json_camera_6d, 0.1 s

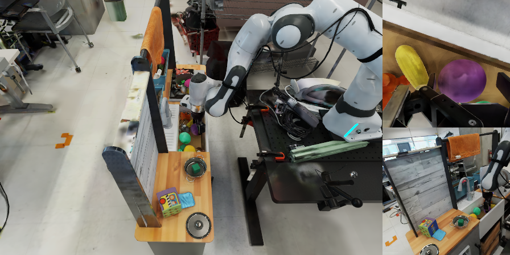R 36 6 1230, 1 64 77, 32 72 -61, 85. Camera 895, 1 -64 -77
{"arm": {"position": [0.036, 0.006, 1.230], "rotation": [0.948, -0.252, 0.195, 0.318, 0.724, -0.613], "gripper": 0.085}}

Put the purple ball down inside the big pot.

{"arm": {"position": [0.027, 0.014, 1.241], "rotation": [0.951, -0.229, 0.208, 0.309, 0.731, -0.609], "gripper": 0.085}}
